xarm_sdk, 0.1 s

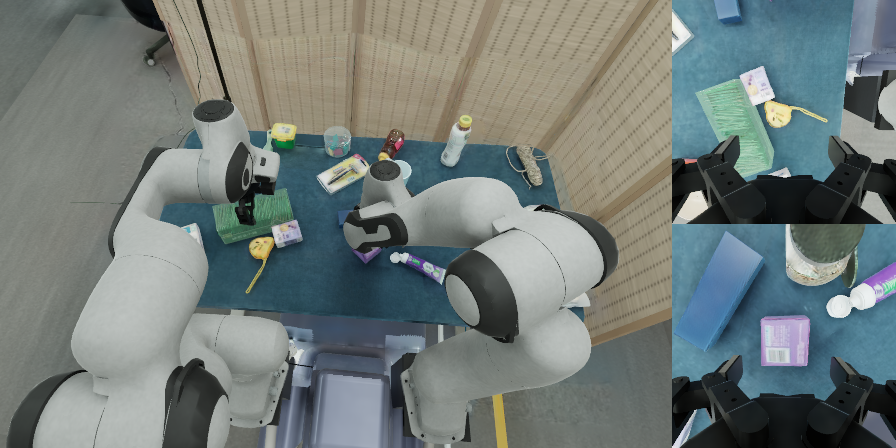R 382 -51 119, 0 0 -100, -71 -71 0, 85. L 338 258 318, 1 -3 -100, -100 -2 -1, 85. Camera -113 26 1106, 47 3 -88, 8 -100 1
right.set_servo_cartesian([381.7, -51.3, 119.1, -180.0, 0.2, -45.0])
right.set_gripper_position(849)
left.set_servo_cartesian([338.0, 258.3, 318.4, -179.6, -1.5, -88.9])
left.set_gripper_position(849)

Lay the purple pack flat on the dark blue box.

right.set_servo_cartesian([381.9, -50.7, 108.5, -180.0, 0.2, -45.0])
